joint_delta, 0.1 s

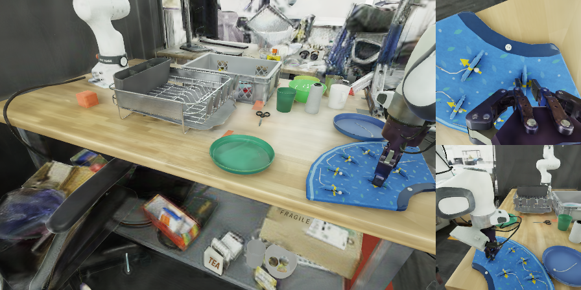R joints -2 21 -2 -150 10 172 -35, 413 -42 27, -1 0 -100, -35 94 0, 24. Camera 179 524 414, 75 -38 -54, -44 -90 2

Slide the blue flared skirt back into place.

R496503504500500507495501
